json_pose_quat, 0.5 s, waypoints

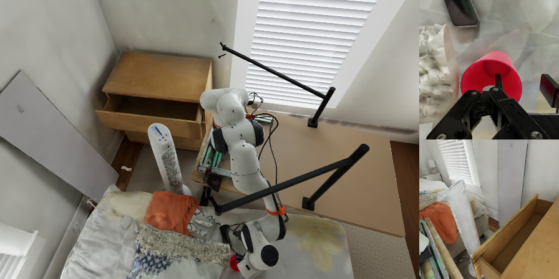R -283 658 792, 14 -3 -99, -98 -11 -13, 49. Camera -160 864 2065, 15 -55 -82, -96 -27 0
{"arm": {"position": [-0.283, 0.658, 0.792], "rotation": [0.032, -0.744, 0.665, -0.062], "gripper": 0.049}}

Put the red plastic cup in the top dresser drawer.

{"arm": {"position": [-0.283, 0.667, 0.765], "rotation": [0.035, -0.747, 0.663, -0.049], "gripper": 0.050}}
